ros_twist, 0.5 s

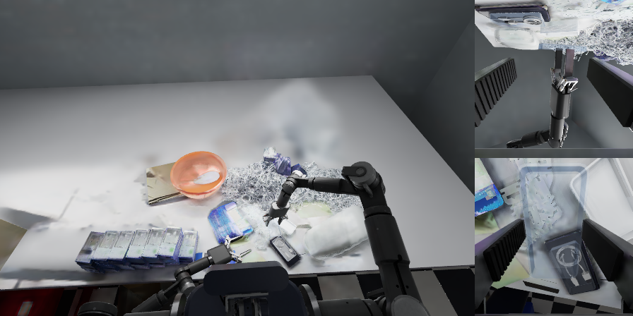R 505 -194 94, 1 10 -99, 13 -99 -10, 62. L 396 -45 120, 44 -87 -22, 89 45 -1, 74. Camera -88 20 1280, 67 -3 -74, -6 -100 -1

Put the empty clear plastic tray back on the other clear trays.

right_twist: {linear: {x: 0.036, y: -0.073, z: -0.034}, angular: {x: -0.11, y: -0.03, z: 0.73}}
right_gripper: {position: 0.058}
left_twist: {linear: {x: 0.000, y: 0.000, z: 0.000}, angular: {x: 0.00, y: 0.00, z: 0.00}}
left_gripper: {position: 0.074}
